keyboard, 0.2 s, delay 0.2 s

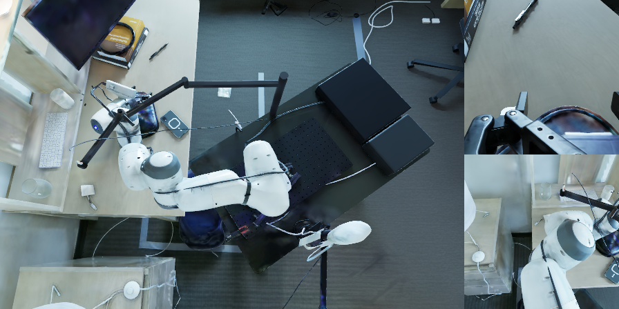R -436 1229 688, 31 54 78, 93 0 -36, 87. Camera 1291, 0 96 28, 100 0 0

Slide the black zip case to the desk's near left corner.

-
